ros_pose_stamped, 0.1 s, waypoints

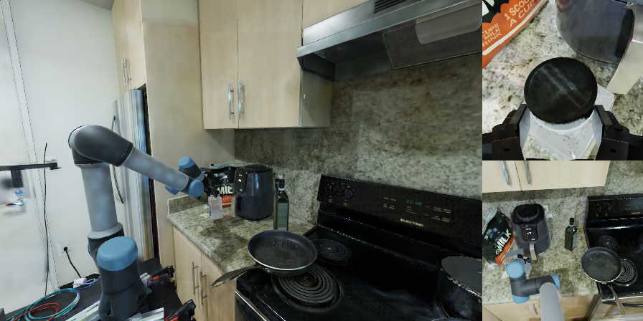R 510 245 188, 61 18 -77, 28 -96 0, 48. Camera -30 -754 568, 60 78 -15, 79 -61 -1
pose: {position: {x: 0.5102, y: 0.2452, z: 0.1885}, orientation: {x: -0.932, y: -0.134, z: -0.334, w: 0.050}}
gripper: {position: 0.0482}

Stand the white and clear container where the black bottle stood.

pose: {position: {x: 0.4873, y: 0.3493, z: 0.1927}, orientation: {x: -0.926, y: -0.161, z: -0.337, w: 0.058}}
gripper: {position: 0.0090}
